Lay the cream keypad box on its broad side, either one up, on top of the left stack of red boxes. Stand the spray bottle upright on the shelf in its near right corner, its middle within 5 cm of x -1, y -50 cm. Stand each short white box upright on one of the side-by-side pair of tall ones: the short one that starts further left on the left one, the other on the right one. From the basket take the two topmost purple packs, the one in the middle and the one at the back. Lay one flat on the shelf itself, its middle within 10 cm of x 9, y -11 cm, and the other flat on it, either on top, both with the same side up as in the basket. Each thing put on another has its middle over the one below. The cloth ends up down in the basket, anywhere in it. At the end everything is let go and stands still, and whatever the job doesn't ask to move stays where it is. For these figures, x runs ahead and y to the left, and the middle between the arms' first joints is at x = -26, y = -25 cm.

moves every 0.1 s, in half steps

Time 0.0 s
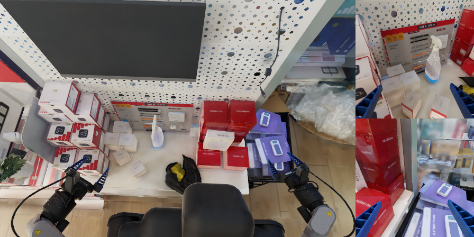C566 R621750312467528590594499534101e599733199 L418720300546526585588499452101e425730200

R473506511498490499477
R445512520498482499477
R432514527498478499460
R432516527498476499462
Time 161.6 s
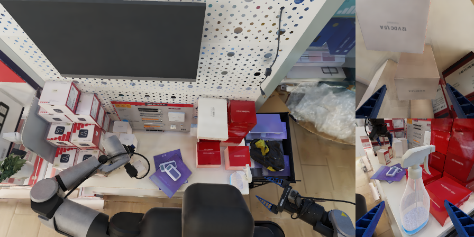C566 R593750278420529552554499584090e625691192 L430776318488598516422500438089e396685263

L497534500e505504509
L497528503
L497528503
L497528503
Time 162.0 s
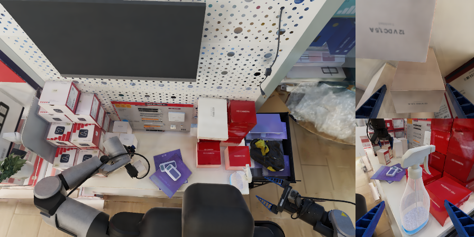C566 R593750278420529552554499584090e625691192 L429781319488598516422500438089e397687265

L497528500
L497524500
L498518499
L500510497499502502460
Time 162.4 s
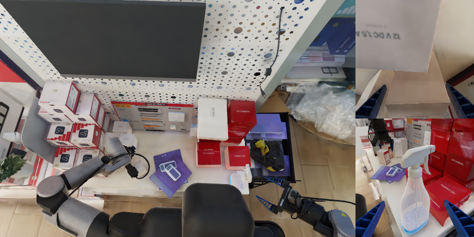C566 R593750278420529552554499584090e625691192 L428785319488598515422500438082e397689265

L501506498500502500460
L500504497500500500460
L498502499500500500460
L498504499500500500460
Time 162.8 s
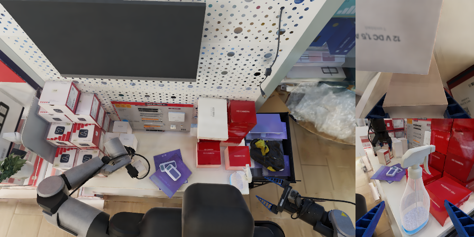C566 R593750278420529552554499584090e625691192 L429785319488598516422500438058e397689265

L500504497500500500460
L498502499500500500460
L498490499
L498478496
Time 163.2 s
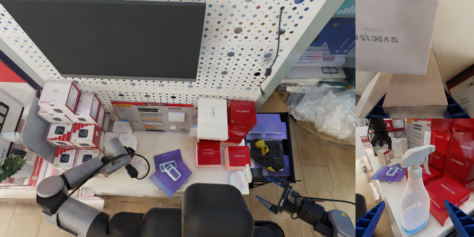C566 R593750278420529552554499584090e625691192 L428784319488598515422500438058e397688265

L497470500
L497470503
L497468503
L499470502e499472502
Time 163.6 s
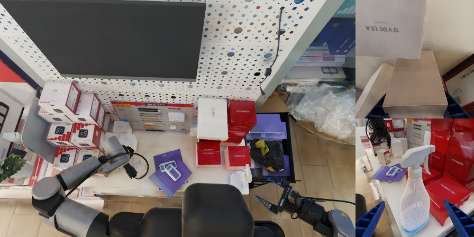C566 R593750278420529552554499584090e625691192 L428779318488598515422500438058e396685264

L499480504e500480503
L499494502
hold
hold
L500486500
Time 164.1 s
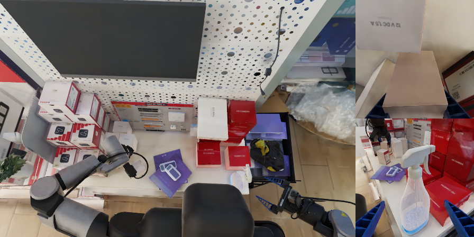C566 R593750278420529552554499584090e625691192 L428777318488598515422500438058e396682264

L498474499
L497468503
L499478504
L500476503500496500490
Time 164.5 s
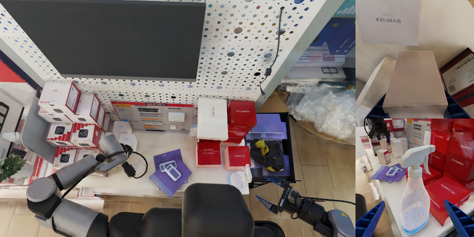C566 R593750278420529552554499584090e625691192 L428772318488598515422500437058e395679263

L499470502500492500490
L498466506502490501490
L499468504502492501490
L502472504502492501490
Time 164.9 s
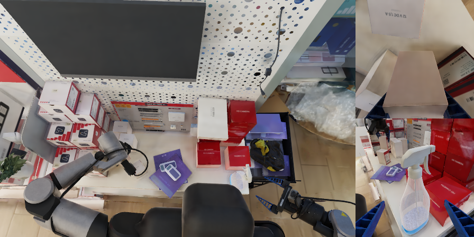C566 R593750278420529552554499584090e625691192 L427767318486598514426499432058e396677263

L500470503500492500490e503474503
L500468503501492498490e503472503
L496468505503490500490
L499470502502490501490
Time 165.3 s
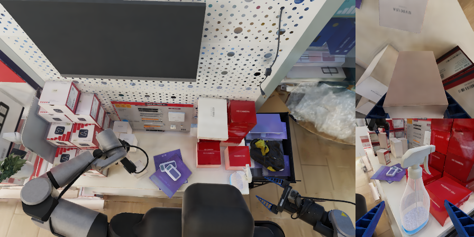C566 R593750278420529552554499584090e625691192 L427761318486598513431500428059e396673263

L500470503502492501490
L502470504500492500490
L499468504500490500490
L498466506503490500490e504476501
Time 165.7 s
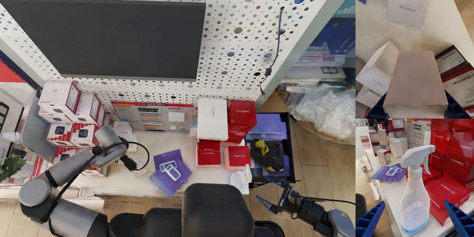C566 R593750278420529552554499584090e625691192 L427755318485598512436499423059e396671264

L499466504503490500490e504472501
L499470502502492501490
L495474506500488500490
L491474511500482500490
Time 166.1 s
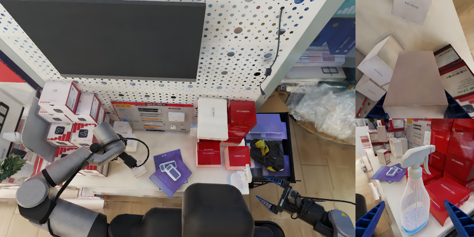C566 R593750278420529552554499584090e625691192 L426750319484598511443499418059e397667264

L495474516502484501490
L495486519500484500490
L490494525501482498490e512492517
L491496521501484498490e510488513
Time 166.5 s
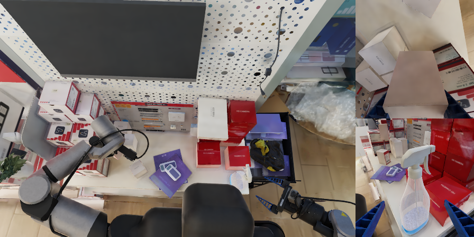C566 R593750278420529552554499584090e625691192 L424747323483598509454500411059e399667267

L489496520500484500490
L488498524500482500490
L489500520500484500490
L489500520500484500490
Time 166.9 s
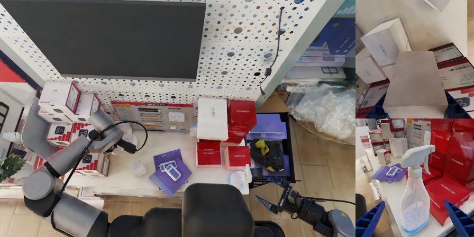C566 R593750278420529552554499584090e625691192 L422747327482598507465500406059e400667270

L488500521500482500490e515490520
L489500520500484500490e515484517
L488498521500486503490
L490498525500484500490
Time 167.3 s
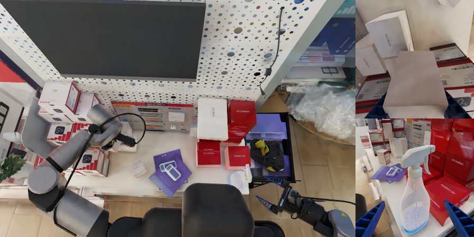C566 R593750278420529552554499584090e625691192 L419747331481598505476500403059e403666273

L490500522500484500490
L488500521500490500490
L488502524500494500490e515488517
L487502526e519486518
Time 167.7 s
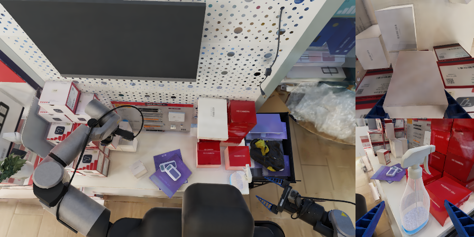C566 R593750278420529552554499584090e625691192 L417748336481598503483500401059e405666276

L487500528502496501490
L492500522
L493508518
L492516519
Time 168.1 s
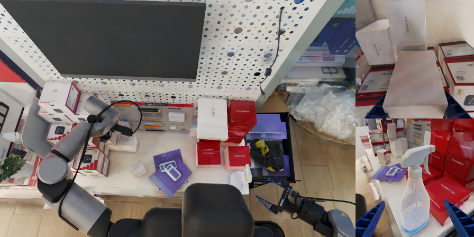C566 R593750278420529552554499584090e625691192 L415748340481598503485501401059e407666279

L493516515e517496517
L497518507e514490511
L499516504
L502510501499500502525
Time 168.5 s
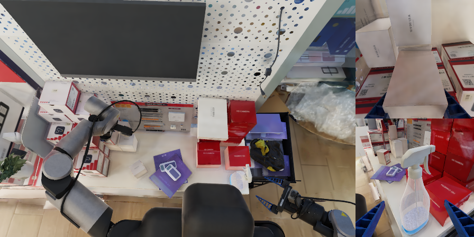C566 R593750278420529552554499584090e625691192 L414752342481598503485500401061e409666281

L502504501499500502525
L501502498500500500521
hold
hold
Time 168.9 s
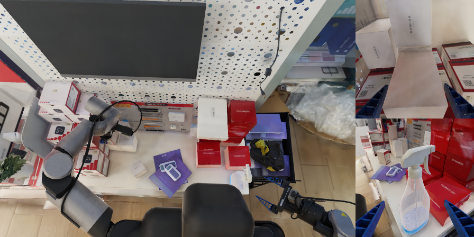C566 R593750278420529552554499584090e625691192 L414752342481598503485500401083e409666281

hold
hold
L501488498
L503476500
L506468502
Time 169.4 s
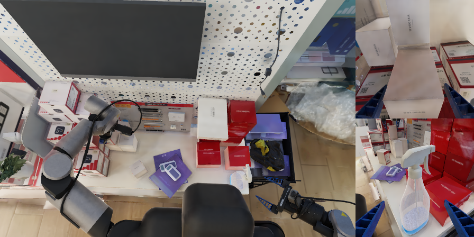C566 R593750278420529552554499584090e625691192 L414750341480598503485500401083e409665281

L509468502
L506478502e507478501
L507480501e510476500
L506474499
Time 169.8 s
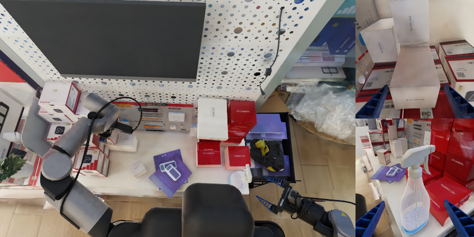C566 R593750278420529552554499584090e625691192 L415745341480598503485500401083e410661280

L510470500
L511470499
L513470500
L509480502
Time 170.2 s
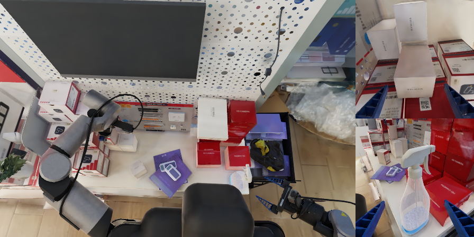C566 R593750278420529552554499584090e625691192 L417740341480598503485500401083e411659280

L510490500e509484502
L511494499e510484503
L513496500
L513498500
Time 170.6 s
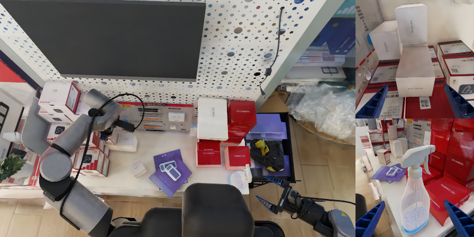C566 R593750278420529552554499584090e625691192 L419739341480598503485500401083e412657280

L513498500
L510498500
L511498499
L511498499
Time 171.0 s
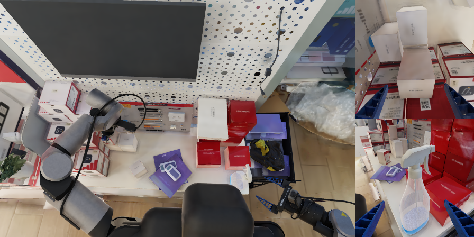C566 R593750278420529552554499584090e625691192 L420738341480598503485500401083e412657280

L511498499
L511498499
L511496499
L513496500
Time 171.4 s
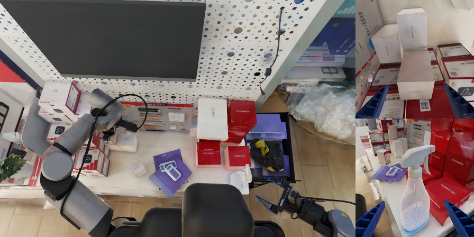C566 R593750278420529552554499584090e625691192 L422738341480598503486500401083e413656281

L512496502
L513496500
L511496499
L510498500
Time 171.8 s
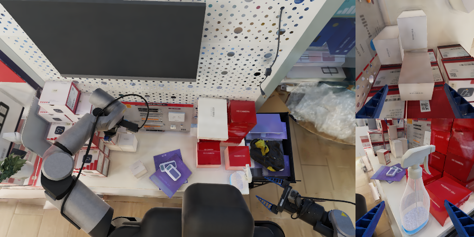C566 R593750278420529552554499584090e625691192 L423738341480598503485500401083e413656281

L507498501
L504498501
L503498500
L503498500
L504498501
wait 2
